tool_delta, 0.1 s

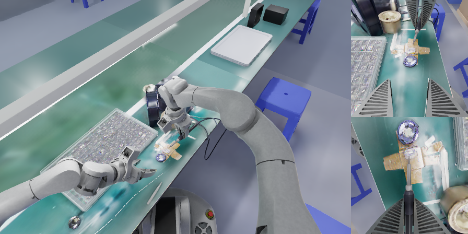R 40 894 679, 16 98 13, -65 0 76, 17. L -122 889 506, 38 75 54, 82 -1 -57, 79. Camera 951, 0 75 66, 100 0 0

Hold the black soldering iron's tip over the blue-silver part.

R498502498499500500483 L503499499500500500501
